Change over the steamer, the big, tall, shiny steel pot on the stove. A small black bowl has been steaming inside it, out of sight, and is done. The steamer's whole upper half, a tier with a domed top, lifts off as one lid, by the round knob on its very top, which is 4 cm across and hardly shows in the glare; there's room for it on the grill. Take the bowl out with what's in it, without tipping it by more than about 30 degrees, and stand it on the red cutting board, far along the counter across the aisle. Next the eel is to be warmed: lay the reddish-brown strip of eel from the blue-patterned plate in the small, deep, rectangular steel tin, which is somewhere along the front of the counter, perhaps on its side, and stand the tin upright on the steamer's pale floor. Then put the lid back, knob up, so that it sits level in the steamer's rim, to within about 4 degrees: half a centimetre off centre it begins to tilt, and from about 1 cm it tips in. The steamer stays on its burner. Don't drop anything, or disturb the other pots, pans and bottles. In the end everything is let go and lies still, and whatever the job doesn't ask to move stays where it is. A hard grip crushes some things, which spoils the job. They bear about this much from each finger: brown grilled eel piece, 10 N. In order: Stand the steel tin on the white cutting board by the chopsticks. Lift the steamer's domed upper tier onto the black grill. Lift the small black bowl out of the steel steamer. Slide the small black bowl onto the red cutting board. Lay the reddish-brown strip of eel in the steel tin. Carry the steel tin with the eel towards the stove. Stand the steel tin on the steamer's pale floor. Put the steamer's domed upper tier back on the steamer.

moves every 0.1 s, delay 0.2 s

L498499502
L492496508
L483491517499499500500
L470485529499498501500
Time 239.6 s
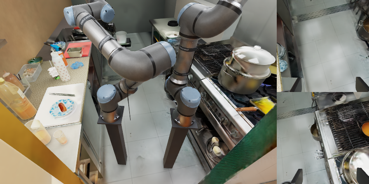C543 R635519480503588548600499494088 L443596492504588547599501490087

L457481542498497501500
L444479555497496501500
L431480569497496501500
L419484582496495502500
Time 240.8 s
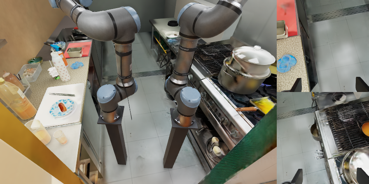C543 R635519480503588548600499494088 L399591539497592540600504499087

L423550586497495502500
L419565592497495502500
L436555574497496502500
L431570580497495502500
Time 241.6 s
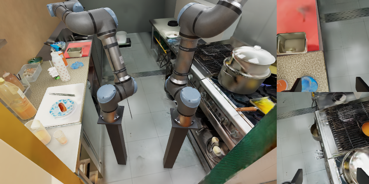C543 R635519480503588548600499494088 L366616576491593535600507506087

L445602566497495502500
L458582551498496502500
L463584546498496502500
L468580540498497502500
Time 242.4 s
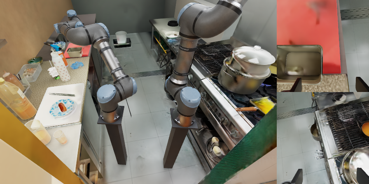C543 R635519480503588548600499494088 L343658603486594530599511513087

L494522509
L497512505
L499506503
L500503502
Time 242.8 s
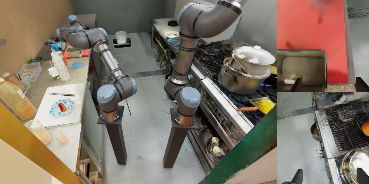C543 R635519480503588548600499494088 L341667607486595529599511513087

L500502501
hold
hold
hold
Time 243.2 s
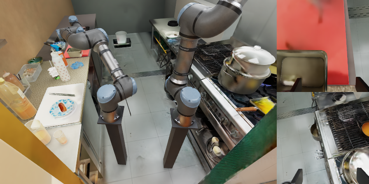C543 R635519480503588548600499494088 L340667607486595529599511513087

hold
hold
L499505499500501500460
L497511498500502500460
L496517496500503500460
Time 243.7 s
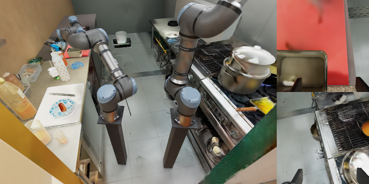C543 R635519480503588548600499494088 L340667607486595529599511513087

L495521495500504500490
L494521495500504500460
L495520497500503500469
L495519500500502500483
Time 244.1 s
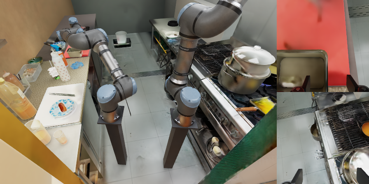C543 R635519480503588548600499494088 L340671607486595529599511511048

L496518501500501500485
L496517502500500500492
L497515503
L497511502
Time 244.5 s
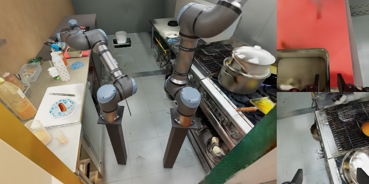C543 R635519480503588548600499494088 L339675607486595530599511509032

L498509502
L498508502
L498506502500500500468
L499504501500500500468
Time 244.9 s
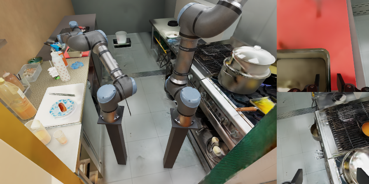C543 R635519480503588548600499494088 L338678607487595530599511509032

L499502501500500500468
hold
L500500500500500500478
L500500500500500500491
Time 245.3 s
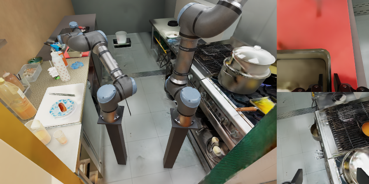C543 R635519480503588548600499494088 L338679608486595530599511509015

L500500500500500500491
L500500500500500500491
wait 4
L500494500
L500488500
L500482500
L500479500
L500481500
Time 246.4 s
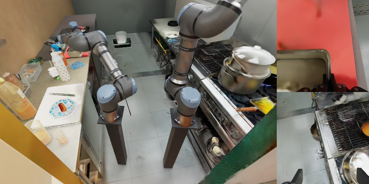C543 R635519480503588548600499494088 L338679608487595529599511509008

L499484500
L499489500
L499492500
L499493500
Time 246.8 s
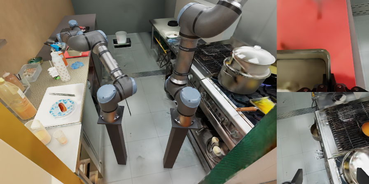C543 R635519480503588548600499494088 L338676608487595529599511509008

L499494500
L500495500
L500496500
L500498500
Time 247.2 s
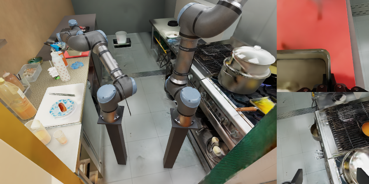C543 R635519480503588548600499494088 L338675608487595529599511509008

hold
hold
hold
hold
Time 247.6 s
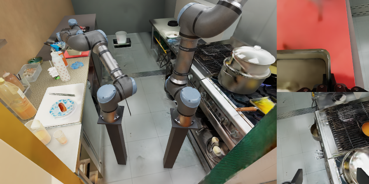C543 R635519480503588548600499494088 L338674608486594530599511509008

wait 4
L501500499
L503496496
L508491491
L513483485500501500491
L520476478500502500491
L527471470
L535467462500503500491
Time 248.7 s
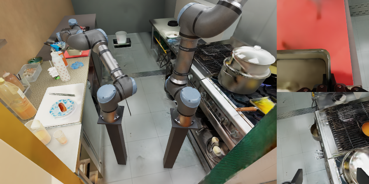C543 R635519480503588548600499494088 L340672605487595529599511509008

L542465454500504500491
L550464445500504500491
L557465437500504500491
L564467428500505500491
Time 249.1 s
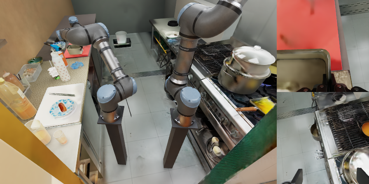C543 R635519480503588548600499494088 L347665597487595530599511507008

L570471420500505500491
L576477413500505500491
L580483408501505500491
L583490404501505500491
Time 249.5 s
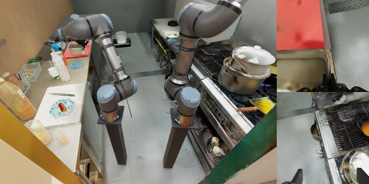C543 R635519480503588548600499494088 L363656578489595530599511503008

L584497401501505500491
L584503400500504500491
L583510401500504500491
L580515405500504500491
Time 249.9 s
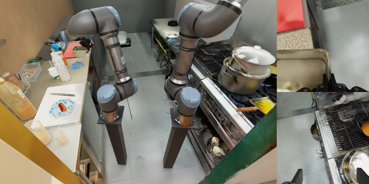C543 R635519480503588548600499494088 L383654554490595531599511499008

L575519410500504500491
L569522418500504500491
L561523426500503500491
L552522437
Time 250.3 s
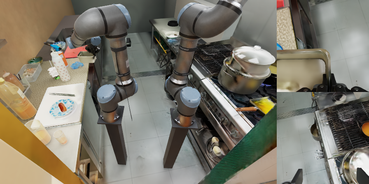C543 R635519480503588548600499494088 L399657534491595531599511496008

L542519450
L530514464500502500491
L520509477
L511505487
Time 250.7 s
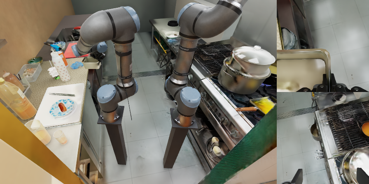C543 R635519480503588548600499494088 L412662518491595531599511494008

L506502494
L503501497
hold
hold
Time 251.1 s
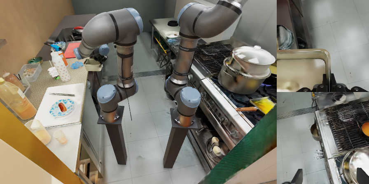C543 R635519480503588548600499494088 L415664513492595531599511493008

L494500495500499500491
L478501482500497500491
L457503461500493500491
L437506437499490500491
L424510415499486500491
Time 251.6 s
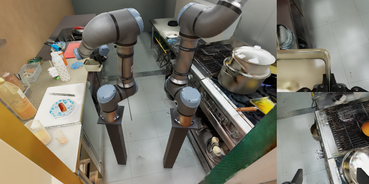C543 R635519480503588548600499494088 L413664511491595531599511494008

L420513399500484500491
L439511418500487500491
L446512415500487500491
L455513418500487500491
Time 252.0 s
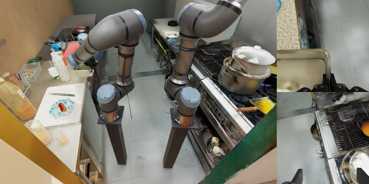C543 R635519480503588548600499494088 L394666491488595530599511505008

L462513423500488500491
L471511436501490500491
L482508456501493500491
L490505474501496500491
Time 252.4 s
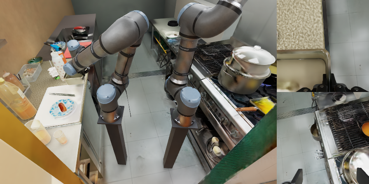C543 R635519480503588548600499494088 L383669472485595528598511515008

L495503487
L498502494
L499501497
hold
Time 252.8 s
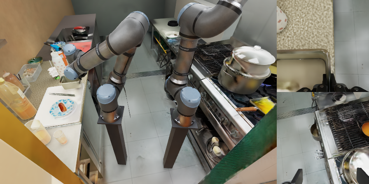C543 R635519480503588548600499494088 L381670466483594529598511518008

hold
hold
hold
hold
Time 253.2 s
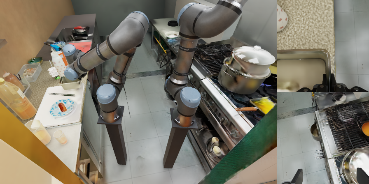C543 R635519480503588548600499494088 L381671466484594529598511519008

L500502501
L500503501
L500505501
L500506500
L500506500
L500506500
L500505500
L500505500
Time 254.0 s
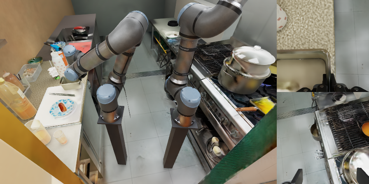C543 R635519480503588548600499494088 L381672466484594529598511519008

L500505500
L500505500
L500505500
L500505500
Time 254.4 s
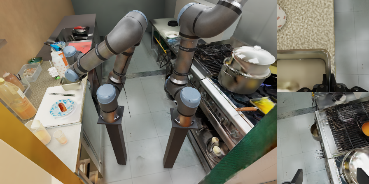C543 R635519480503588548600499494088 L381673466484594529598511519008

L500504500
L500504500
L500504500
L500504500
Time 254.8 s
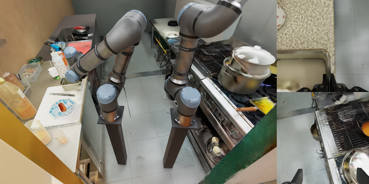C543 R635519480503588548600499494088 L381674466484594529598511519008

L500504500
L500503500
L500502500
hold
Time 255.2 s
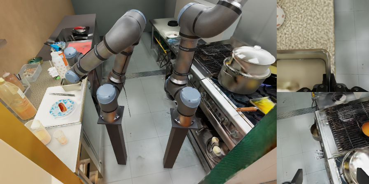C543 R635519480503588548600499494088 L381675466484594529598511519008

hold
L499500500499500500521
L499500500499500500521
L500500500500500500521
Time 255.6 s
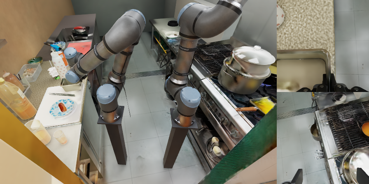C543 R635519480503588548600499494088 L381675466484594529598511519008

L499499501500500500521
L500499501500500500515
hold
hold
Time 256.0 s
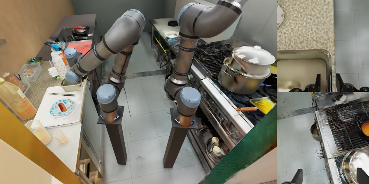C543 R635519480503588548600499494088 L381675466484595528598511519029

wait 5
L500494499
L500488499
L500482499
L500478498
L500481498
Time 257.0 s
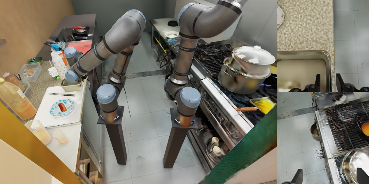C543 R635519480503588548600499494088 L381674466484595528598511519029

L500480498
L500479499
L500477499
L500476499
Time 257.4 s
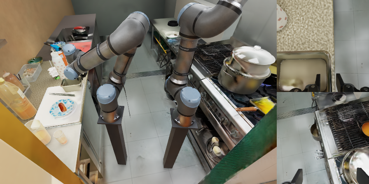C543 R635519480503588548600499494088 L381669465484595528598511519029

L500479499
L500485499
L500491499
L499495500
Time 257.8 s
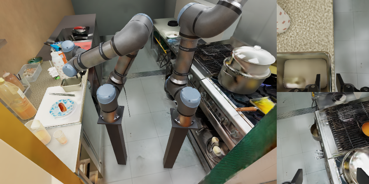C543 R635519480503588548600499494088 L381664465484595528598511519029

L499497500
L499498500
hold
hold
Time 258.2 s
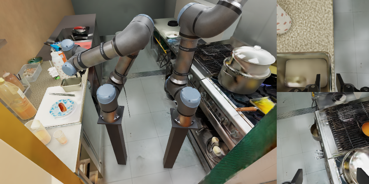C543 R635519480503588548600499494088 L381663465484595528598511519029

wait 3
R503501500
R510505502500502500500
R522511503499505500500
R537519505499509500500
R551527507498512500500
R565536508498516500500
R575546509498519500500
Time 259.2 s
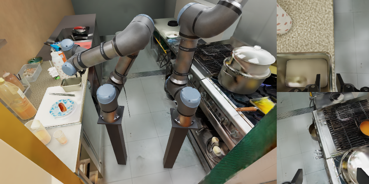C543 R642522481505588547599499489088 L381662465484595528598511519029

R583557508499522500500
R588567507499524499500
R590576505499526499500
R588584502500528499500
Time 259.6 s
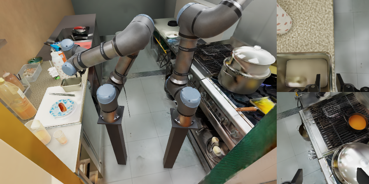C543 R657532483512589544597499476088 L381662465484595528598511519029

R584591499501529499500
R578596495502530498500
R570600492502530498500
R560600489503529498500
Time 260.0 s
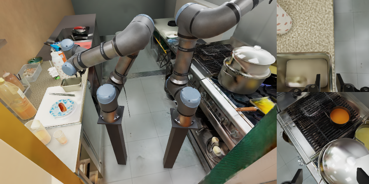C543 R679551483522589540589499455088 L381662465484595528598511519029

R550598487503528498500
R541594485504526497500
R532587484504524497500
R523578483504522497500
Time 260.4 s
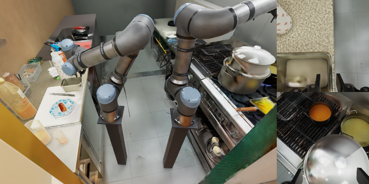C543 R695575481533588535575498434088 L381662465484595528598511519029

R516567484504519498500
R511553486503515498500
R506538490502511499500
R504524493502507499500
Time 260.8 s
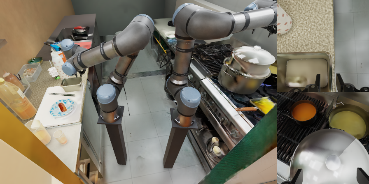C543 R702596477541586531561499420088 L381662465484595528598511519029

R502514496501504499500
R501507497
R500503498
hold
